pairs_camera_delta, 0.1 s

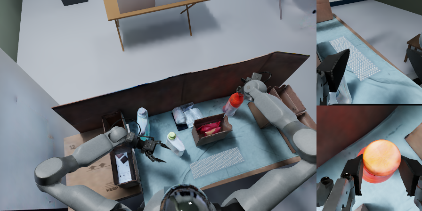R 532 -85 1187, 22 -3 97, 92 33 -20, 42. L 49 274 1028, 92 39 7, -33 84 -43, 74. Camera 1307, -2 -47 -88

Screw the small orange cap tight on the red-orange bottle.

R: position x=-1 y=-3 z=-4 rotation rx=-0.1 ry=-0.1 rz=-0.1 grip=-42 | L: position x=+0 y=+0 z=+0 grip=+1
